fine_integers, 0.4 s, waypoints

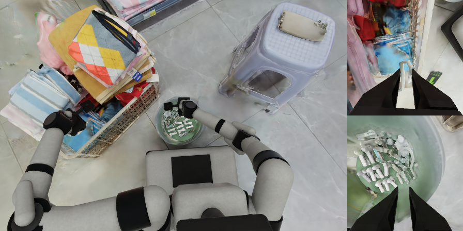R 421 13 101, 1 10 -100, 100 -4 1, 23. L 316 473 379, -4 -3 -100, -75 -66 5, 24. Camera 137 86 1249, 22 -2 -98, -8 -100 0
42138,1279,10143,-22161,-21342,-1121,2325,31588,47350,37929,28208,-12762,-386,2416

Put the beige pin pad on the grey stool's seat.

41575,1967,7618,-22021,-21382,-1191,2262,31977,47604,33845,28267,-12637,-378,1858
